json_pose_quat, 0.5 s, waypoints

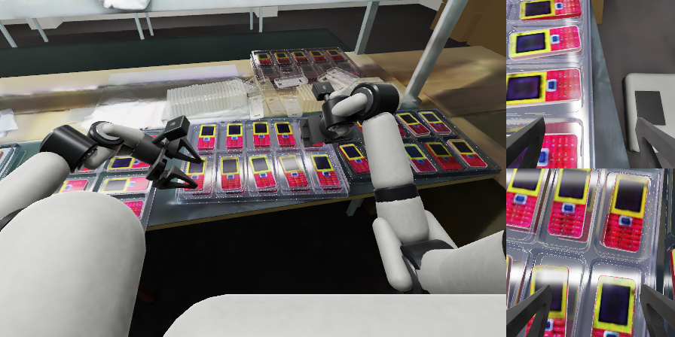R 588 -108 118, 59 13 -80, 22 -98 0, 74. L 460 194 117, 2 -77 -64, -100 -2 -1, 75. Base. Camera 65 59 535, 70 0 -72, 0 -100 0
{"right": {"position": [0.588, -0.108, 0.118], "rotation": [0.036, -0.942, -0.105, -0.316], "gripper": 0.074}, "left": {"position": [0.460, 0.194, 0.117], "rotation": [0.294, 0.647, -0.634, 0.305], "gripper": 0.075}, "base": [0.000, 0.000, 0.000]}

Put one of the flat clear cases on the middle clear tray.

{"right": {"position": [0.587, -0.109, 0.117], "gripper": 0.075}, "left": {"position": [0.461, 0.194, 0.117], "rotation": [0.290, 0.647, -0.634, 0.308]}, "base": [0.024, 0.010, -0.013]}
